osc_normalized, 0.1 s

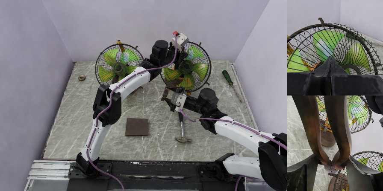R 299 -51 230, 43 90 -4, 64 -28 71, 46. L 501 -158 285, 57 -82 -6, -82 -57 -2, 0. Camera -162 24 872, 57 4 -82, 2 -100 -3

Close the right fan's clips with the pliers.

[0.009, -0.003, -0.014, -0.005, 0.007, -0.007, 1.00, 0.001, 0.000, 0.002, 0.000, 0.000, 0.000, 1.00]
